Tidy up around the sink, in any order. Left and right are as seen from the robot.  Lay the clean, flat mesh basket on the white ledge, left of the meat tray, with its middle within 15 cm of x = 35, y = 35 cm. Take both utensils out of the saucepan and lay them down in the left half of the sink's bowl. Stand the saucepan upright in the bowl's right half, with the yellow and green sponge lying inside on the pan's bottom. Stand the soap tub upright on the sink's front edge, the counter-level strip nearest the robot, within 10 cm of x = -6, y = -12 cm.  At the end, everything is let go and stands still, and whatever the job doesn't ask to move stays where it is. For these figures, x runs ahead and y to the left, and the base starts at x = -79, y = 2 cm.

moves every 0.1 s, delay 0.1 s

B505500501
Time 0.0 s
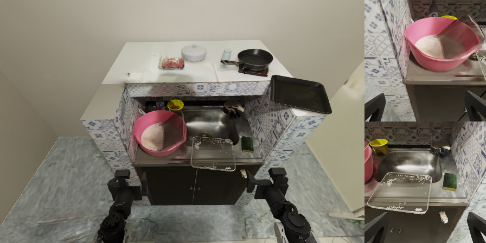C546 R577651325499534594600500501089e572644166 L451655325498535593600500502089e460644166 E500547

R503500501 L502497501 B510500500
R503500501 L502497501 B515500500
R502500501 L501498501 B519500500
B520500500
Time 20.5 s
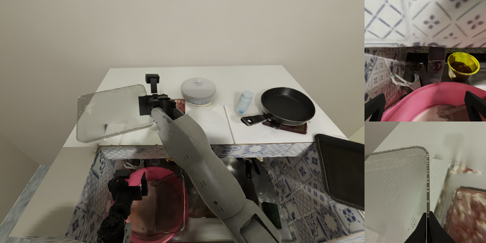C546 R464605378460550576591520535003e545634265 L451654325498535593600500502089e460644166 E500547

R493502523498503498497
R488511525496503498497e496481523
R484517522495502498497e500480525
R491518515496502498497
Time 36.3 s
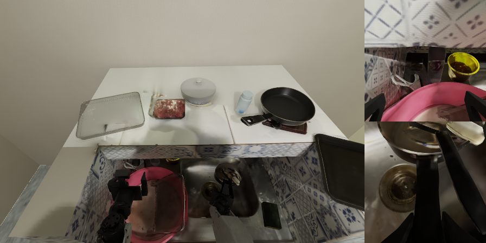C546 R553727328526579556591499459032e560652196 L451654325498535593600500502089e460644166 E500547

R494528498
R494520499
R494515499
R494508500500499501514e504501504
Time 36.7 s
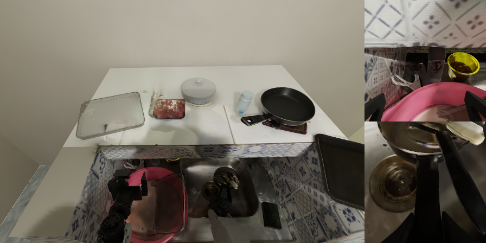C546 R553737327526580555591499459032e560652200 L451654325498535593600500502089e460644166 E500547

R494503500500499500514e505501502
R495500500500499500513
R496506494
R497511489497499501500
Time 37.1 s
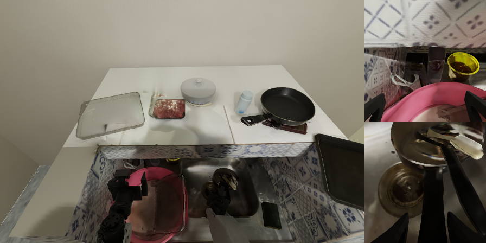C546 R551735331525577558591500460044e561653201 L451654325498535593600500502089e460644166 E500547

R496512488496499501500
R497508492
R498495495
R498484497
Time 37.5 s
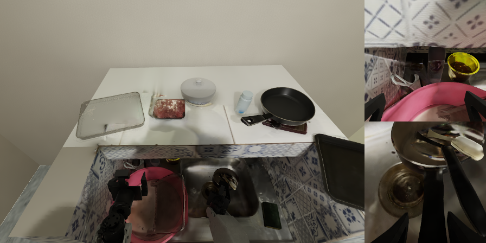C546 R551735331525578557592500460044e561653201 L451654325498535593600500502089e460644166 E500547

R506478495498497501500
R512476494496493502500
R521486493494491502491
R524497493494491501491
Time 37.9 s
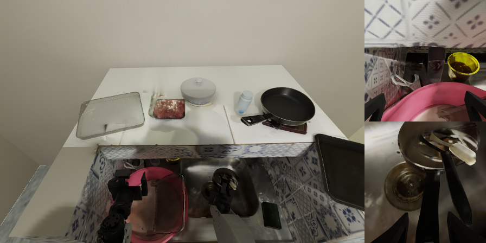C546 R552726329519581555594501466042e565653198 L451654325498535593600500502089e460644166 E500547

R520502494495492500495
R511502495497495500500
R508503495497496501500
R504502495497496502500
